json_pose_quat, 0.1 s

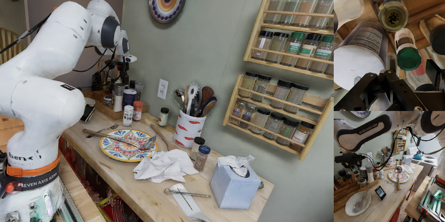R 596 492 149, 18 -8 -98, 32 95 -2, 49. Camera -88 -514 523, 69 62 -38, 71 -68 18
{"arm": {"position": [0.596, 0.492, 0.149], "rotation": [0.095, 0.159, 0.982, -0.025], "gripper": 0.049}}

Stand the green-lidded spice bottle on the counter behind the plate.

{"arm": {"position": [0.601, 0.492, 0.136], "rotation": [0.102, 0.157, 0.982, -0.017], "gripper": 0.050}}
